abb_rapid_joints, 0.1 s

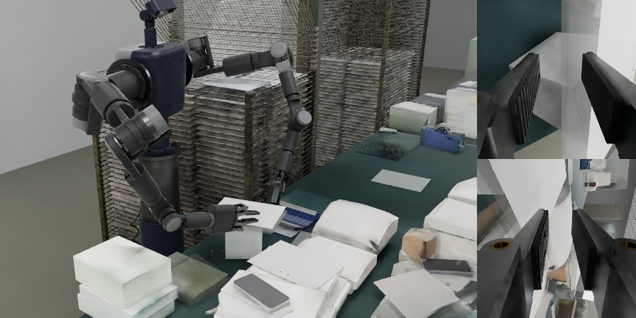R joints -14 51 -51 -99 -93 42 73, 466 -210 186, 46 85 -26, 14 22 97, 18. L joints -14 82 60 -81 142 30 35, 476 11 145, -1 -75 -66, -1 -66 75, 31. Camera 943 -1677 951, -32 88 -34, 94 34 0
T_ROB_R: MoveAbsJ [-13.8,50.7,-51.4,-99.2,-92.5,42.3,73.2], vmax, fine, tool0;
T_ROB_R: g_MoveTo 17.9;
T_ROB_L: MoveAbsJ [-13.7,82.1,60.4,-81.5,141.9,30.3,34.5], vmax, fine, tool0;
T_ROB_L: g_MoveTo 31.3;

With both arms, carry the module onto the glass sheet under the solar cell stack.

T_ROB_R: MoveAbsJ [-12.8,51.7,-55.6,-96.5,-97.5,44.3,77.5], vmax, fine, tool0;
T_ROB_R: g_MoveTo 19.2;
T_ROB_L: g_MoveTo 32.9;
